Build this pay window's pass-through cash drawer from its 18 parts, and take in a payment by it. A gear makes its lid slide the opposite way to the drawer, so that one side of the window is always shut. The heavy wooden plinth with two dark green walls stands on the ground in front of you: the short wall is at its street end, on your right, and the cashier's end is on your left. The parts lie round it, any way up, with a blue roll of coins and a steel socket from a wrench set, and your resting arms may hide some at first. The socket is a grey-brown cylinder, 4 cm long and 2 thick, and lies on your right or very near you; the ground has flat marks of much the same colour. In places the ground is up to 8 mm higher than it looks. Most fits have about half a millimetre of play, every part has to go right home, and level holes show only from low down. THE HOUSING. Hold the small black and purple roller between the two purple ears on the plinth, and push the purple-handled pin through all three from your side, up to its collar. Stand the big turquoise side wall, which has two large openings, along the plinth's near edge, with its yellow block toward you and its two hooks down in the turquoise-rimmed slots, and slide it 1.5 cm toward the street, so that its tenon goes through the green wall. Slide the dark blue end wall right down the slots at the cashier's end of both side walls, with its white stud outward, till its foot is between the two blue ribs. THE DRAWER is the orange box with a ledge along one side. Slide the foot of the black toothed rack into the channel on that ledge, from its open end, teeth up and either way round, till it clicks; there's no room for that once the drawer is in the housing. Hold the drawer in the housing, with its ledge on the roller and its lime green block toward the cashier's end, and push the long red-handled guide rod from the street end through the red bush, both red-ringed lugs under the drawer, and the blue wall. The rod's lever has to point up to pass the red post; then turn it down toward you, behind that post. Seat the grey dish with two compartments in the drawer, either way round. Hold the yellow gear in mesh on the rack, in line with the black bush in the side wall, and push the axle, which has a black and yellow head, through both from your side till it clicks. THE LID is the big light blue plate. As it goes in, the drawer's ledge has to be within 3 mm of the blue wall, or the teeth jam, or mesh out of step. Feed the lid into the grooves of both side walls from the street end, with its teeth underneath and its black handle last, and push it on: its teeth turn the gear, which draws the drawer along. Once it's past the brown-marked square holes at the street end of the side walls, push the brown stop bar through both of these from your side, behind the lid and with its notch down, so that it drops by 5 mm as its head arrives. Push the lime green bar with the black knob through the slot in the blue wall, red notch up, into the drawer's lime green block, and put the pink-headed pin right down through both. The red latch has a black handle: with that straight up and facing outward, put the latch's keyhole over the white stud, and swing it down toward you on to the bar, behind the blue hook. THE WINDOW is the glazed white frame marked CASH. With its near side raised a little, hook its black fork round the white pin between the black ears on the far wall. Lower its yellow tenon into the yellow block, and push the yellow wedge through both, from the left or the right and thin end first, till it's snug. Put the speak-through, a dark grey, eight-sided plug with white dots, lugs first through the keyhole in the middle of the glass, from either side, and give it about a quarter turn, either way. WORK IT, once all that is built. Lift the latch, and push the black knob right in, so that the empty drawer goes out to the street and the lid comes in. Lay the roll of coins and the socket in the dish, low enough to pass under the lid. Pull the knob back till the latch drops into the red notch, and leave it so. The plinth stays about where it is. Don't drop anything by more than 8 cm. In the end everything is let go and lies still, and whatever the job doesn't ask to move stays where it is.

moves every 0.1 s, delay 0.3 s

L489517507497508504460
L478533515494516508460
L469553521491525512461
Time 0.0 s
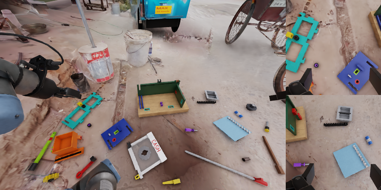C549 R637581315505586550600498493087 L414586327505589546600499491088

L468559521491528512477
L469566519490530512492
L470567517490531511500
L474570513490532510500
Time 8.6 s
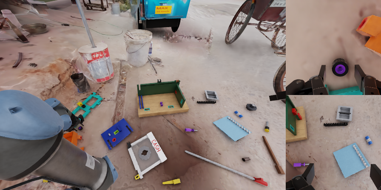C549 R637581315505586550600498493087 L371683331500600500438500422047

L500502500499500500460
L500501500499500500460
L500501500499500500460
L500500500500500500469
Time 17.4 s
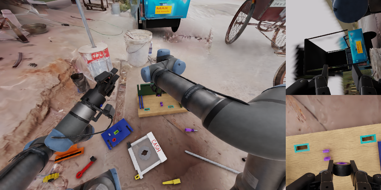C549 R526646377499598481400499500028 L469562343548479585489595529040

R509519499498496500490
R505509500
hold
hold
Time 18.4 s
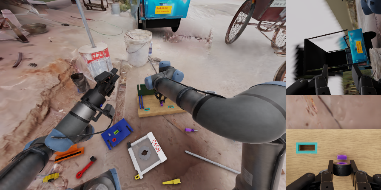C549 R534664377503597475401500488028 L469562343548479585489595529040

R499503500513500502490
R499503500513500502490
R499502500508500501490
R500502500
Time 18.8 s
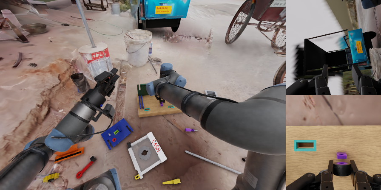C549 R534665377500599489401499489028 L469562343548479585489595529040

R500503500
R500504500
R500504499
R500504497
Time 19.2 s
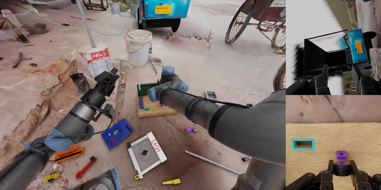C549 R534665377499600498401499489028 L469562343548479585489595529040

R500503498496500499490
R500502499493500499490
R499502501491500499490
R500503500491500499490
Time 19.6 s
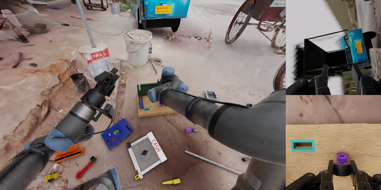C549 R534667376499600498401499489028 L469562343548479585489595529040

R500503501491500499490
R500503501491500499490
R500504501491500499490
R500504501491500499490
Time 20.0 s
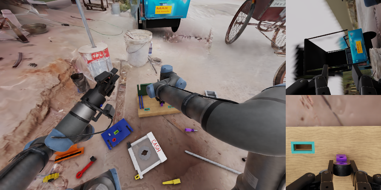C549 R534667376500599487401499489028 L469562343548479585489595529040

R500507500495500499490
R500510500
R500512500
R500512501
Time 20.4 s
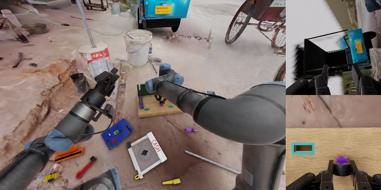C549 R534668377502597476401499489028 L469562343548479585489595529040

R500509500
R500505500
R500502500
hold
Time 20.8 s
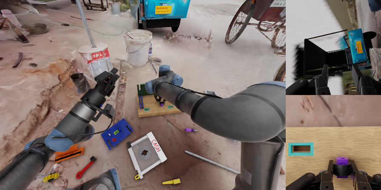C549 R534671377502597476401499489028 L469562343548479585489595529040

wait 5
L495512513489500496500
L490525527479499492500
L488542536469499489500
L489550536467499488500
L492559529464500488500
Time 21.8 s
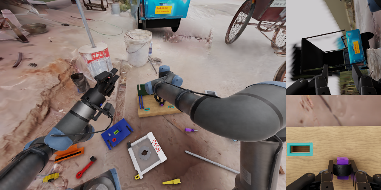C549 R534672377502597476401499489028 L468565346548485587492597522040

L495563523464500488500
L500567511464501489500
L503569505464501490500
L507569492464501491500
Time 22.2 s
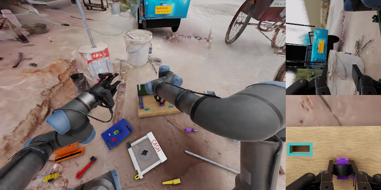C549 R534672377502597476401499489028 L464584358547516587508597478040

L510568485463501491500
L526558475470500495500
L539549470476500499500
L554536465486498503500
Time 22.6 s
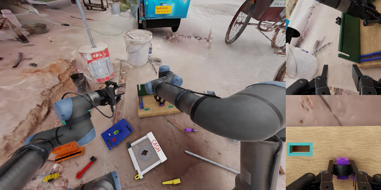C549 R534672377502597476401499489028 L465610358552547571519575437040

L557529463490497505500
L559519459496495505500
L557516456498494504500
L555509451501493501500
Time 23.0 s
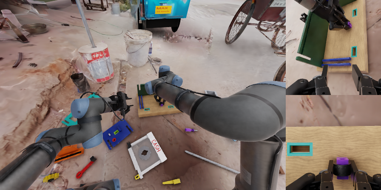C549 R534672377502597476401499489028 L480627347552565556521554419040

L553504449503492500500
L552497463512498496500
L553493478521504494500
L554494485525510492500
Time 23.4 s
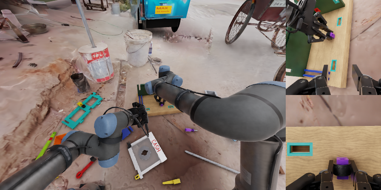C549 R534672377502597476401499489028 L501632331544568559525554419040

L555495481524512493500
L560510489518518498500
L565522499515522504500
L566529515516524511500
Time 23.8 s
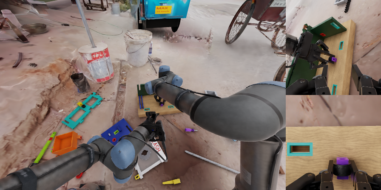C549 R534672377502597476401499489028 L521629322553547571526571434040

L564527523521524514500
L559533526514520513500
L555540522505517511500
L540543511484506508500
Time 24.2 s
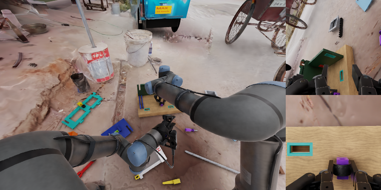C549 R534672377502597476401499489028 L545636323569536563504585447040

L528541503472498506500
L517535493463491505500
L514532490464490506500
L509527484464488507500
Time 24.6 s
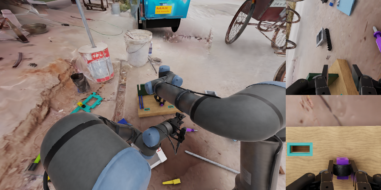C549 R534672377502597476401499489028 L563651330573547550484583446040

L506525480465487508500
L503517481472488508500
L501511483479491507500
L500504491490495504500
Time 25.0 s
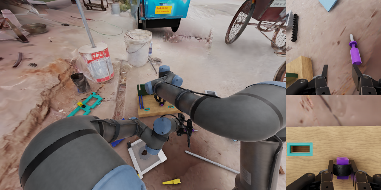C549 R534672377502597476401499489028 L568663326562572531489548413040

L500501496496498501500
hold
hold
hold
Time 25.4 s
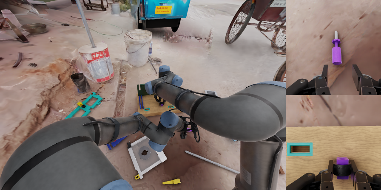C549 R534672377502597476401499489028 L568668321554582518495525403040

hold
L504506502
L509513505
L513519506
L513520506500501499500
L514521505
L514522505
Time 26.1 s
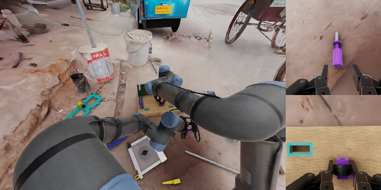C549 R534672377502597476401499489028 L570670322554582518496525403040

L513520504
L511517504
L508512503
L506509502
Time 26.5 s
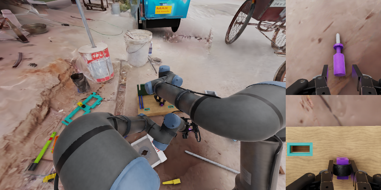C549 R534672377502597476401499489028 L575678324555581518495525403040

L503505501
L502503500
L500501500500500500460
L500501500500500500460
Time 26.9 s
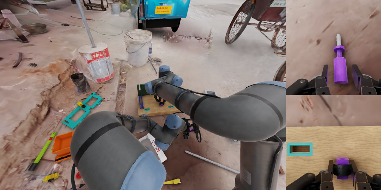C549 R534672377502597476401499489028 L578682325555581518495525403040

L500501500500500501461
L500501500500500501477
L499501500500500501479
L499501500500500500479
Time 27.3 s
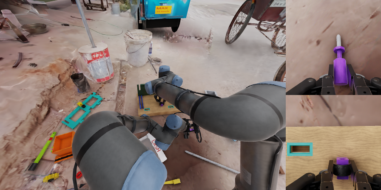C549 R534672377502597476401499489028 L578682325555581518495525403022

L499501500500500500479
L500481500
L500461500
L494463505498486501490
L487481510495473502490
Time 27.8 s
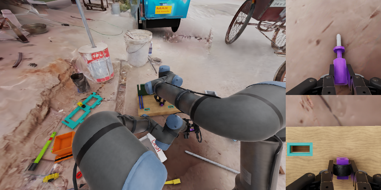C549 R534672377502597476401499489028 L578682325555582518495525403021

L482499512494463501490
L481502512495463500490
L481503511497463498490
L480502511498463497490
